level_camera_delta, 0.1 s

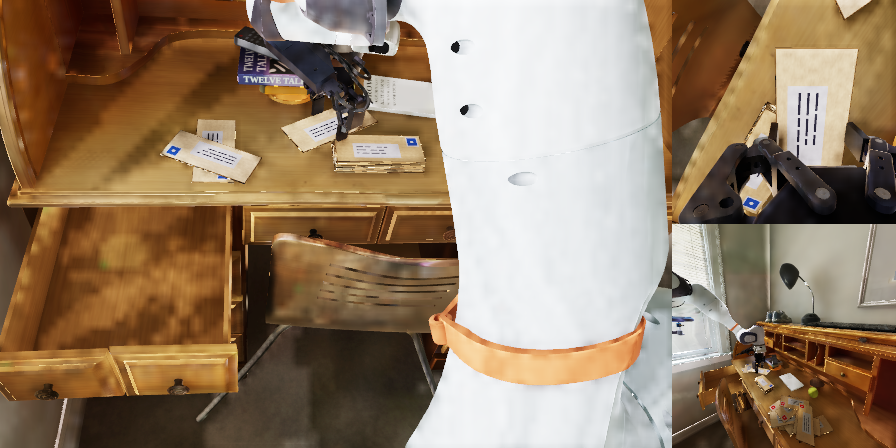R 63 645 767, 1 100 0, -59 1 81, 69. Camera 713, 9 76 64, 99 -11 0

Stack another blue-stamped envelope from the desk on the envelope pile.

R526502498500518501471
